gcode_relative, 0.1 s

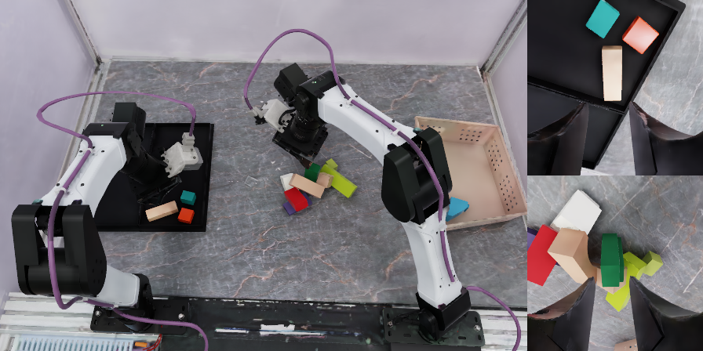R 360 -45 92, 10 15 -98, 90 -44 2, 32. L 250 291 99, 14 -30 -94, -91 -41 -1, 35. Camera -184 24 955, 50 3 -87, 4 -100 -1

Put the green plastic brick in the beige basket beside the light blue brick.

T1 G91 G1 X0.0 Y0.1 Z0.6
T2 G91 G1 X0.0 Y0.0 Z0.0 A0.0 B0.0 C0.0 S35.9
